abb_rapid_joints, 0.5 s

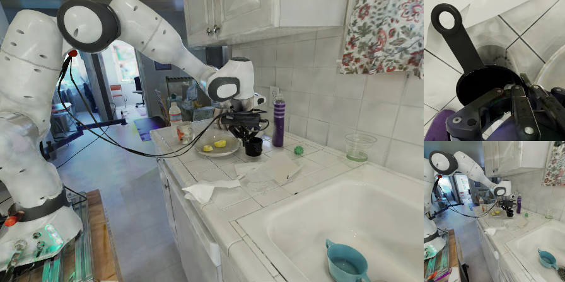R joints -14 31 7 -99 10 138 -52, 704 -76 271, 19 14 -97, -60 80 0, 6. Camera 172 -698 614, 47 80 -37, 84 -53 -7
MoveAbsJ [-14.2,30.6,6.6,-98.7,9.8,138.0,-51.5], vmax, fine, tool0;
g_MoveTo 5.8;

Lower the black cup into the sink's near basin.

MoveAbsJ [-16.0,24.3,7.5,-106.8,11.1,139.8,-53.9], vmax, fine, tool0;
g_MoveTo 0.0;
